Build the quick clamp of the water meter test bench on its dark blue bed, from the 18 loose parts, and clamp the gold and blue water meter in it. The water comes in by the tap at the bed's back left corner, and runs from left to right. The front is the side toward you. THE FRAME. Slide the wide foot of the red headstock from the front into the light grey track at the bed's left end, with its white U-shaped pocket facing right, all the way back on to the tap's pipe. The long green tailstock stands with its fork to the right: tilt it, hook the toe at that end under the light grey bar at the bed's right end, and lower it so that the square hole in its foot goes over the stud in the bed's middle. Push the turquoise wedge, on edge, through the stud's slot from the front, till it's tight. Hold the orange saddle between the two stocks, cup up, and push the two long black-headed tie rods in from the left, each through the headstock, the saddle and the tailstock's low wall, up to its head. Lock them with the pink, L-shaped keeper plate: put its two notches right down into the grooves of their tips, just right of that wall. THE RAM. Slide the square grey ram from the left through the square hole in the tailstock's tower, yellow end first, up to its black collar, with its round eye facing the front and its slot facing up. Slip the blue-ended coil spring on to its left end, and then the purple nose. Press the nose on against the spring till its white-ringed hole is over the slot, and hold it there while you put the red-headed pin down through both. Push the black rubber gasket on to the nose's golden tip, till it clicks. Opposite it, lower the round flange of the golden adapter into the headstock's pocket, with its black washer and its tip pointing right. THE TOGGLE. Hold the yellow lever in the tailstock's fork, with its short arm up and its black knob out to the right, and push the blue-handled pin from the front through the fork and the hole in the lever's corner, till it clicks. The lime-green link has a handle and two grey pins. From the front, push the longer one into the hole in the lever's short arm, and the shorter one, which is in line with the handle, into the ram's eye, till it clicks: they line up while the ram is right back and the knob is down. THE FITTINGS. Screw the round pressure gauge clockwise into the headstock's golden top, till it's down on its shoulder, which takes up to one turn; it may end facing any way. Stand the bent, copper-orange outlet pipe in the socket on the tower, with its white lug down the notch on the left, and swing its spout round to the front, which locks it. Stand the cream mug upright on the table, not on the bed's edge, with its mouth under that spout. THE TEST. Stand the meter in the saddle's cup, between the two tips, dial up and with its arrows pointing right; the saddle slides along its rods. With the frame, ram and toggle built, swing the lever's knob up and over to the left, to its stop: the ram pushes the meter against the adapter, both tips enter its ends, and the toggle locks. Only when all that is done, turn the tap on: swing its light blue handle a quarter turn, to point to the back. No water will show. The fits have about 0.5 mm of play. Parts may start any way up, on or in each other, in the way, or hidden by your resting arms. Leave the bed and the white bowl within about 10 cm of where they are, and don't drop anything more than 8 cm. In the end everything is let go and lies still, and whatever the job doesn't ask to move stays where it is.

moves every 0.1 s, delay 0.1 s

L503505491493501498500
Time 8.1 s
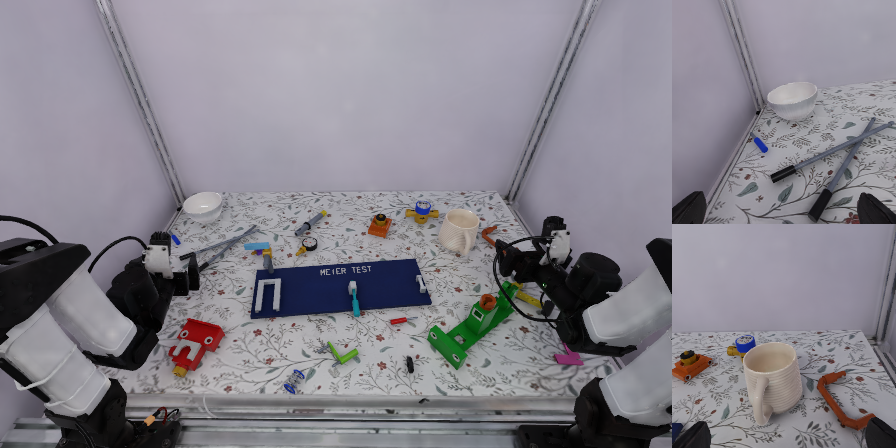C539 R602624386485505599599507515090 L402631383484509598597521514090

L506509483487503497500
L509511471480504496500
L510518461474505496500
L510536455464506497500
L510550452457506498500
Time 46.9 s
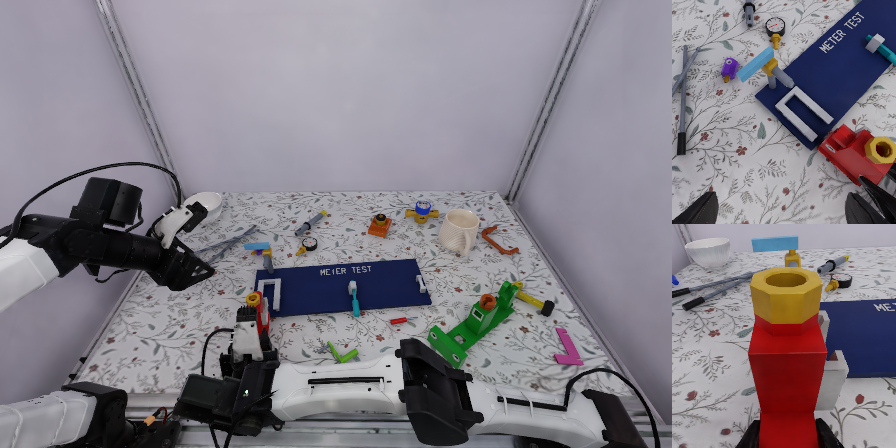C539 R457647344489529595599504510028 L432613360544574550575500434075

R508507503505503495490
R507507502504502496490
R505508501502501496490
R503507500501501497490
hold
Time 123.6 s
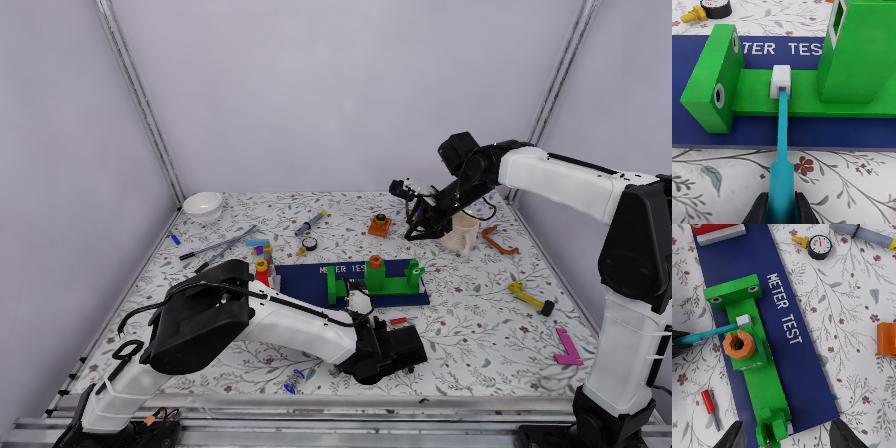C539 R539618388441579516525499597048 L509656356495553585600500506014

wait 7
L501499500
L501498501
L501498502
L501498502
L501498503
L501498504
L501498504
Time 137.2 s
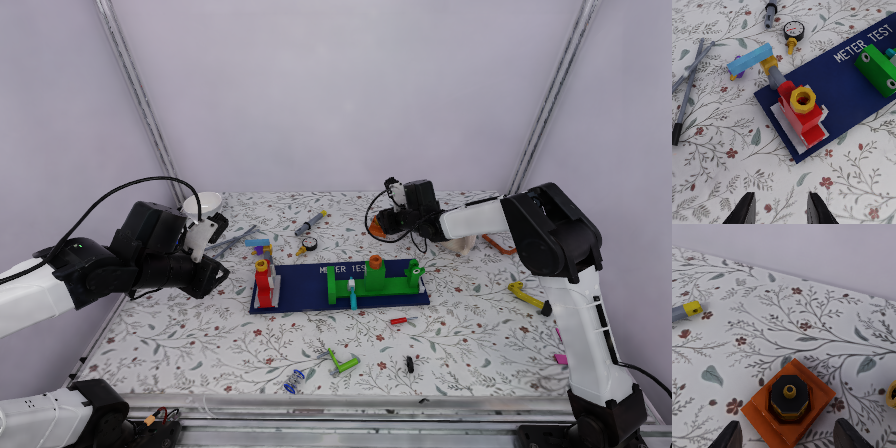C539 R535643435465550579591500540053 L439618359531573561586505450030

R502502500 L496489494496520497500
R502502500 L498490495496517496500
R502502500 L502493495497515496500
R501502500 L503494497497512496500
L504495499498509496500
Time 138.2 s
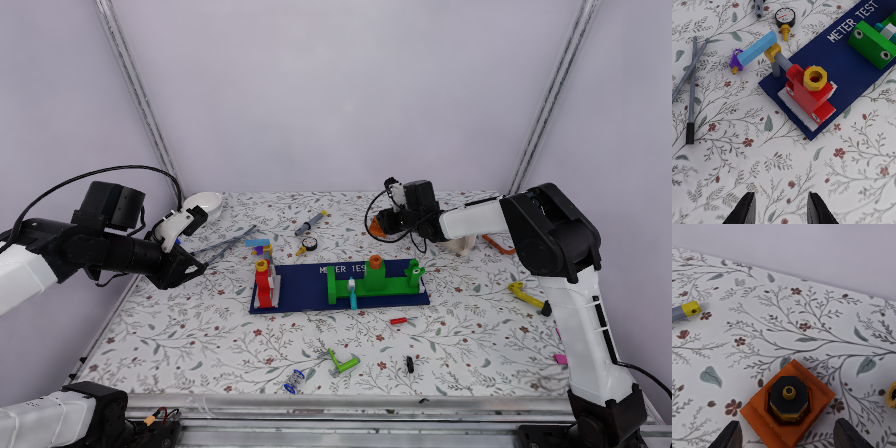C539 R535643435465550579592500540053 L430614359538576552578504437030

L508494502499505495500
L508495502499504495500
L508496502499504495500
L508496502499504494500
L508496502499504494500
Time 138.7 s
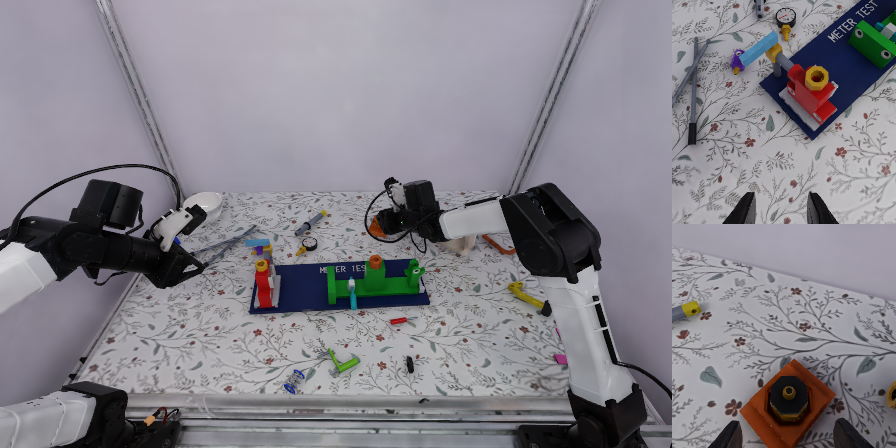C539 R535643435465550579592500540053 L430614359539576552577504436030

L507496502500503495500
L506496501501503496500
L505496500501502497500
L503497501
L501497502
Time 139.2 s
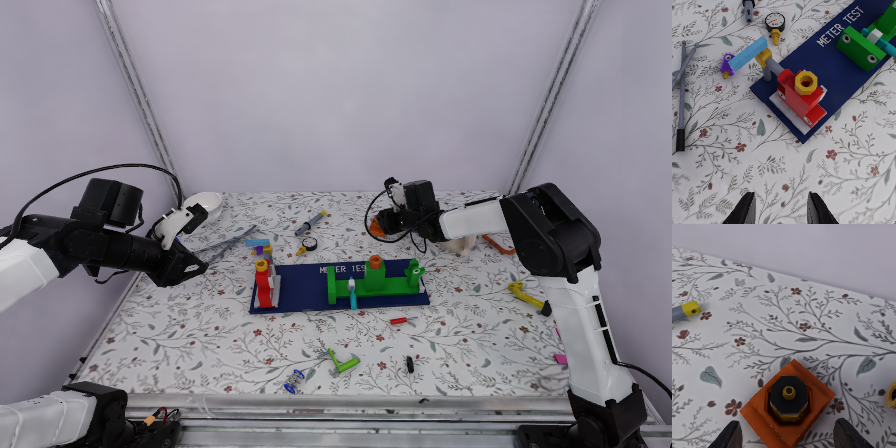C539 R535643435465550579592500540053 L432614359544575549575499434030

L499498502
L499498502
L499499502
hold
hold
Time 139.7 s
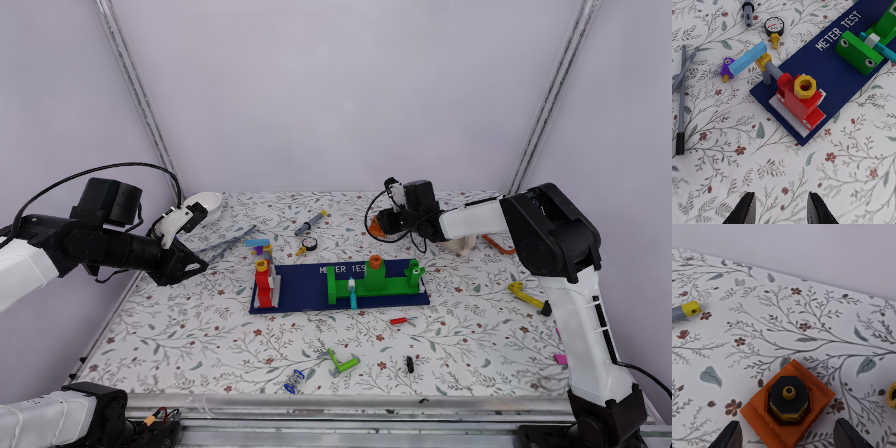C539 R535643435465550579592500540053 L432613360545574550575499434030

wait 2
R500505505500501501500
R499510511501501502500
R499509511
R498511510
R498507510502501503500
R497502512503501503500
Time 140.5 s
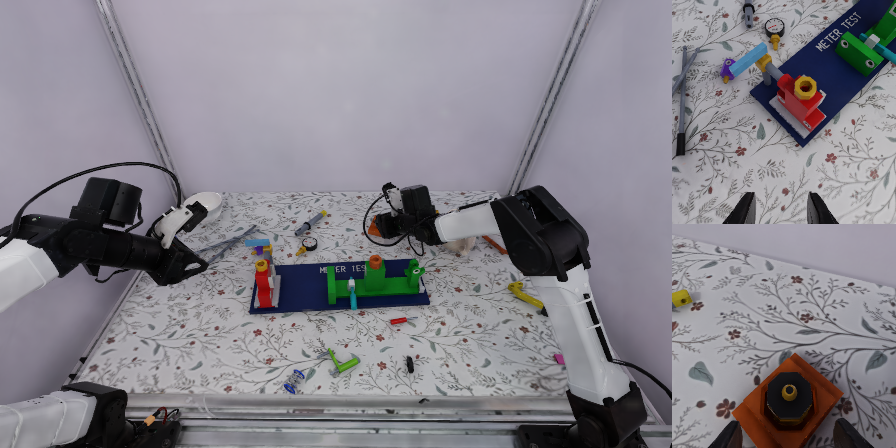C539 R534649437466552578592500540053 L432613360545574550575499434030

R498498511503501503500
R498498509503501503500
R498497509503501503500
R498497509503501503500
R498499510502501503500
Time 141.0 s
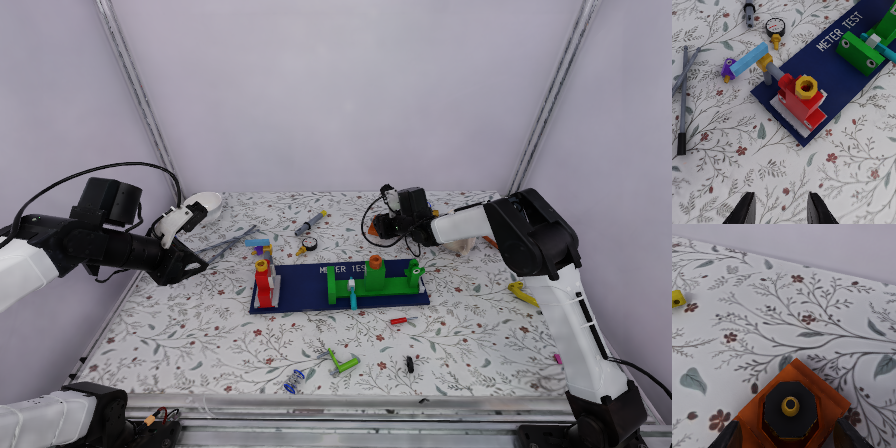C539 R533652439466551579592501540053 L432613360544574550575500434030

R498500510502501502500
R498499509502501502500
R499498506
R501497504
R501497503
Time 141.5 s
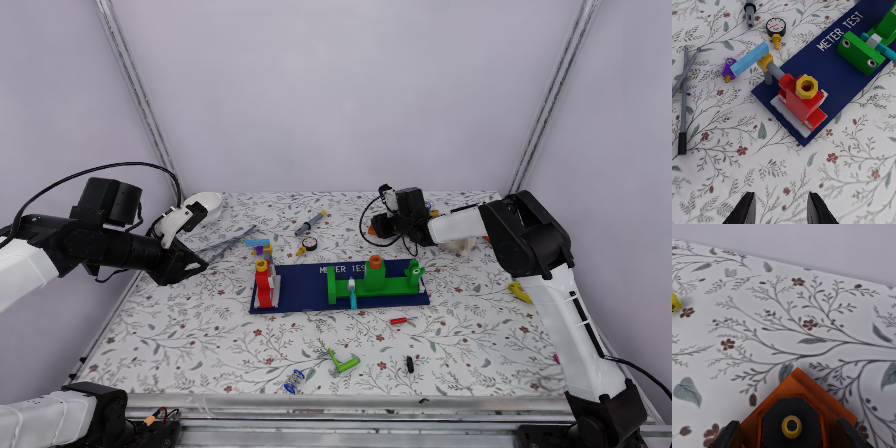C539 R532653441465550579592501540053 L432613360544574550575500434030

R501497503
R501497503
R501497503
R501497502
R501498502
R501498501
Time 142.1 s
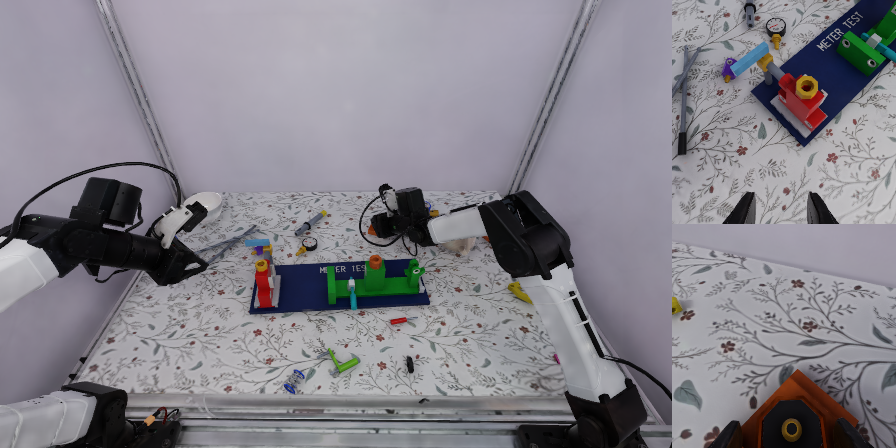C539 R532653442465550580592502539053 L432613360544574550575500434030

R502499501
hold
hold
hold
hold
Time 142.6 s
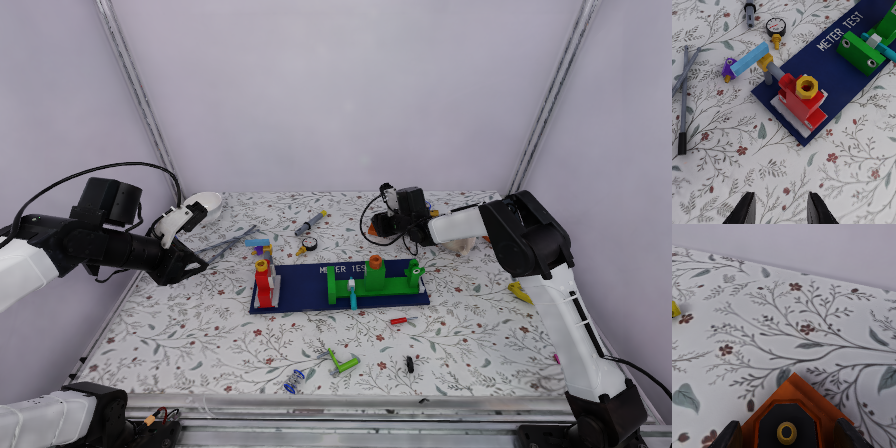C539 R532652442465549580592502539053 L432613360544574550575500434030

R500501500500500500460
R500501500500500500460
R500501500500500500461
R500501500500500500472
R500501500500500500472
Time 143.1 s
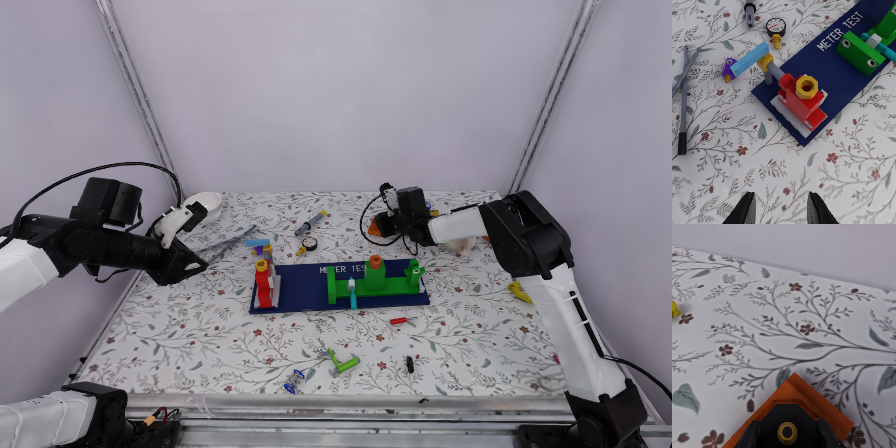C539 R532652442465549580592502539029 L432613360544574550575500434030

R500501500500500500472
R501498500
R501495499499500499490
R502492499498501500490
R502489498497502501490
R498480496497503502490
R493470494497504504490
R480455487497506510490
R467441481497508516490
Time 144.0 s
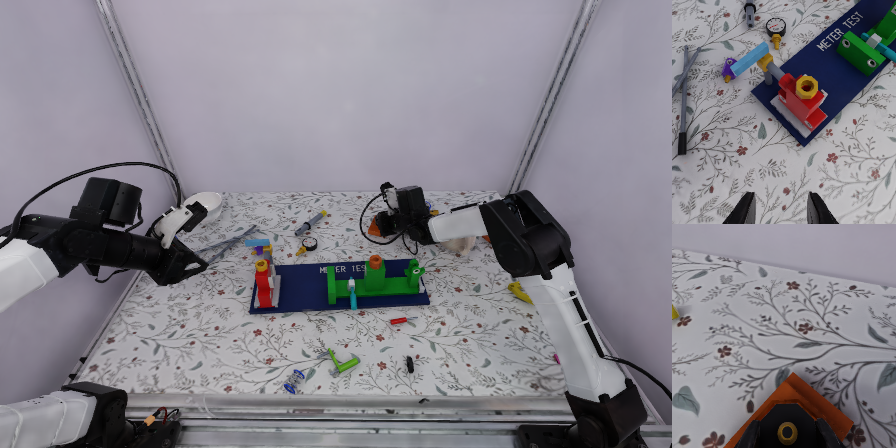C539 R533652442467550580593505536029 L432613360544574550575500434030

R455432474498510522490
R460435479501507519490
R459433479501508522490
R466440481500509523490
R469444480498511524490
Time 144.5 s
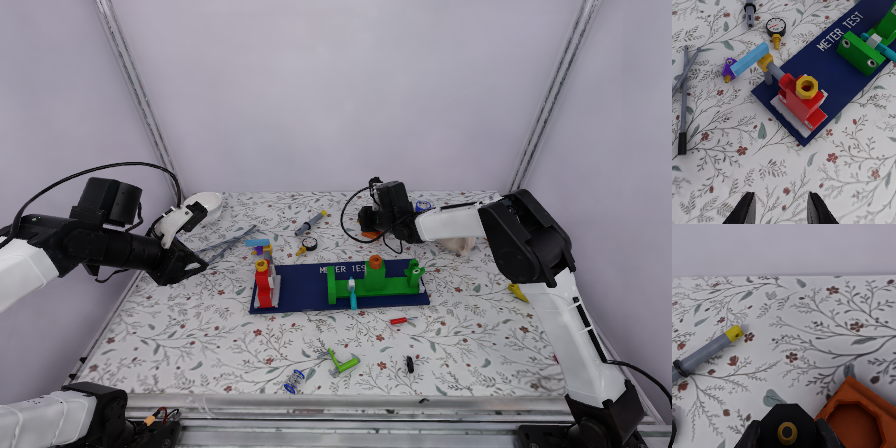C539 R518642434463549579593524528029 L432613360544574550575500434030

R473448481499509522490
R470447477499508523490
R466446474500508524490
R473449478500508521490
R472450475500508523490
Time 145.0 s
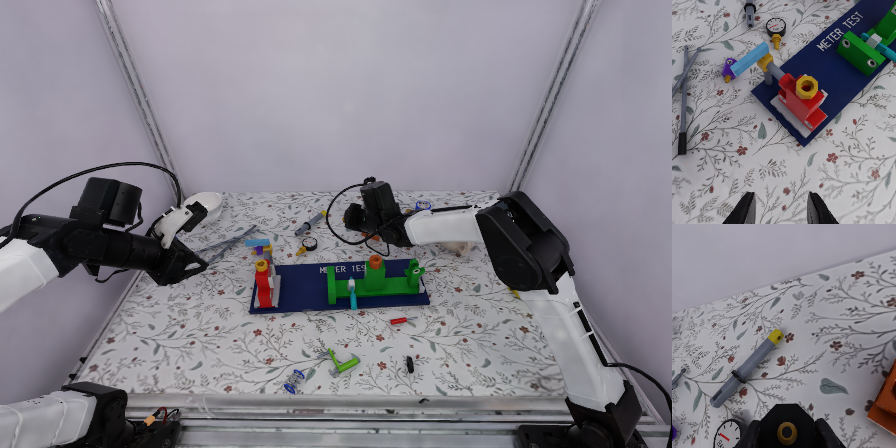C539 R507636427462546580588546516029 L432613360544574550575500434030

R471451473499508525490
R478453477500507522490
R475454473500507524490
R474456470499507525490
R481461475500507521490
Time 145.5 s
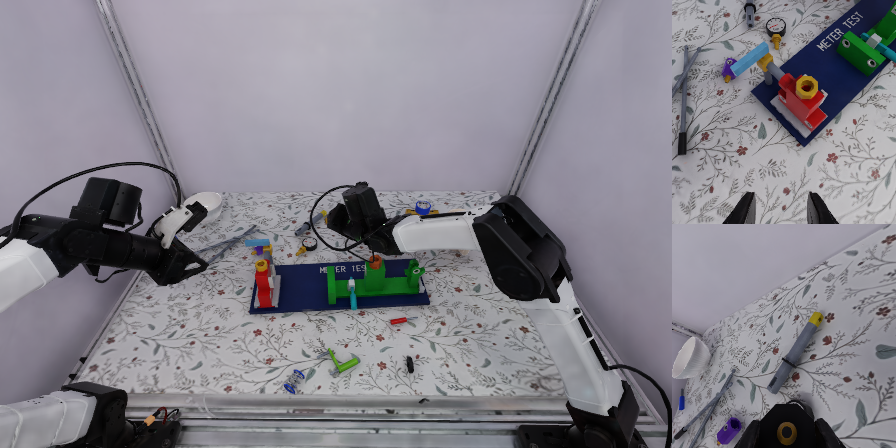C539 R497631419458541581576564507029 L432613360544574550575500434030

R479464470498506523490
R478466467497507525490
R484467473498506521490
R481466469498506523490
R479466466497506526490
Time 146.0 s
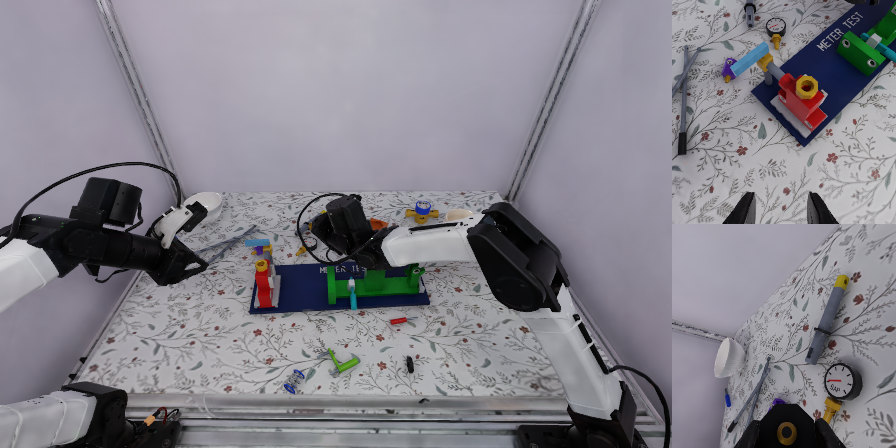C539 R487629409455537581561580498029 L432613360544574550575500434030

R486468473498506522490
R484470469497505523490
R483471466496505525490
R488473472497505521490
R486476468496505523490
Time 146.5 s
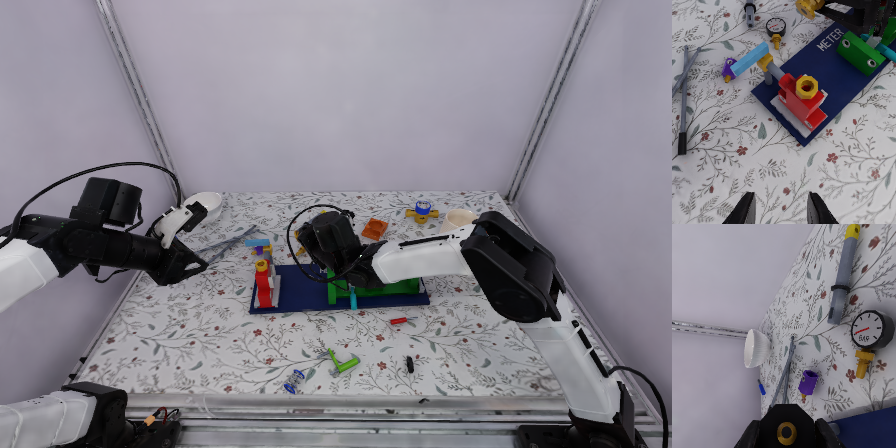C539 R479629399452532582541591489029 L432613360544574550575500434030

R483477465495505525490
R489479472496504521490
R487485469495503520490
R489489472495503519490
R490492474495503517490
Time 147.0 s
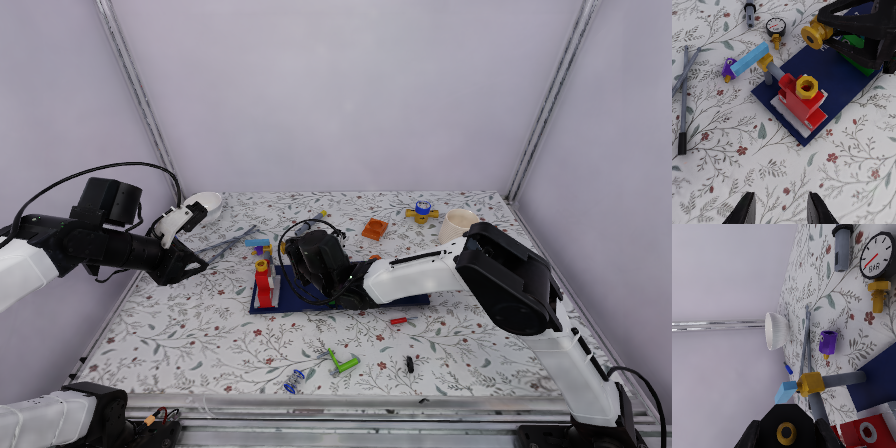C539 R472628388447526581520596481029 L432613360544574550575500434030

R493497478495503514490
R493501480496502511490
R495507482496502508490
R497510485497501505490
R498514488498501502490
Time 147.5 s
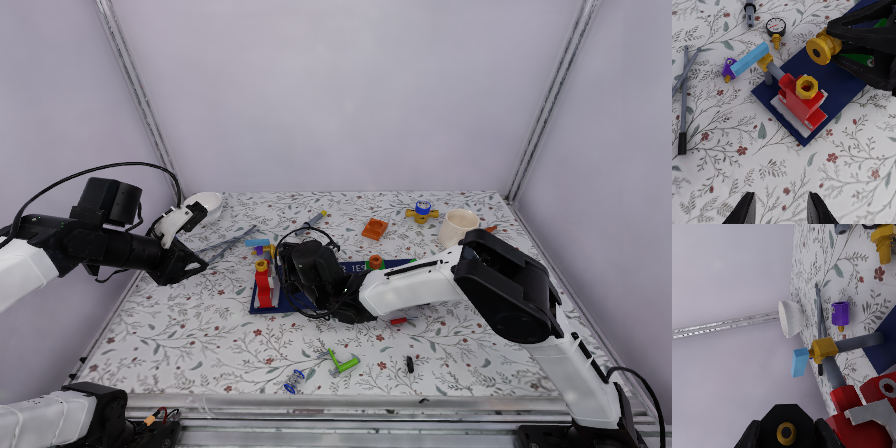C539 R468626382445521581503597476029 L432613360544574550575500434030

R499517490
R499517491498500499490
R499516490
R499515490
R499513490
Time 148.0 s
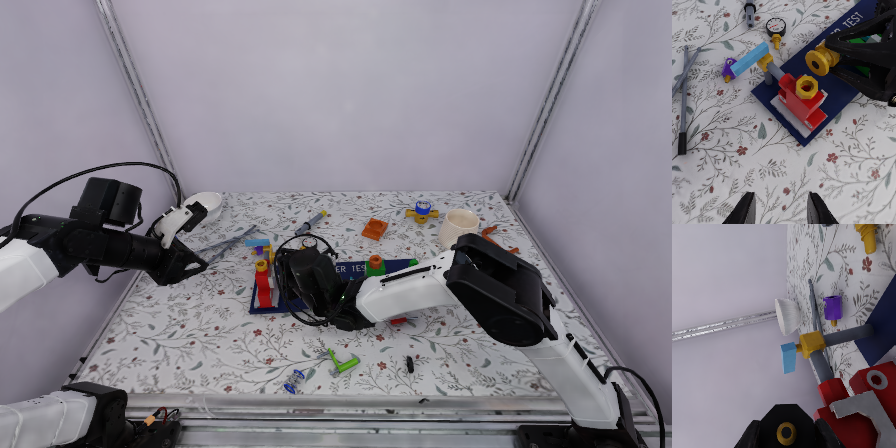C539 R467629380445521581500597475029 L432613360544574550575500434030

R500511491
R501510492
R502508493
R502508493
R502508493
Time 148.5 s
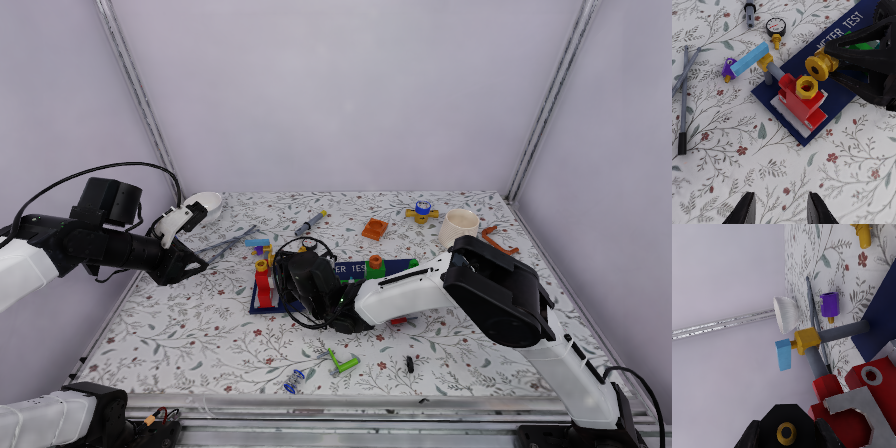C539 R466630380445521581500597474029 L432613360544574550575500434030

R501507494
R500504496
hold
hold
hold
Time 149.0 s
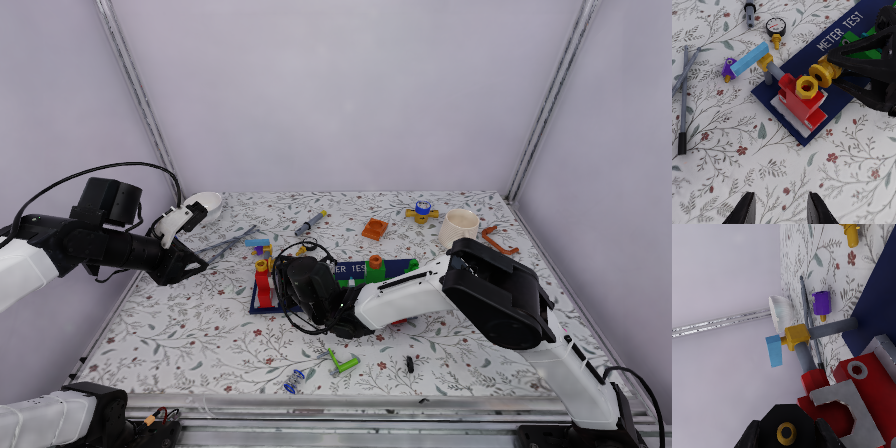C539 R466632378445523580501597474029 L432613360544574550575500434030

hold
R500503501
R498505501
R498506501
R497506501
R496504501500502500490
R496500500
R495499500
R494499500
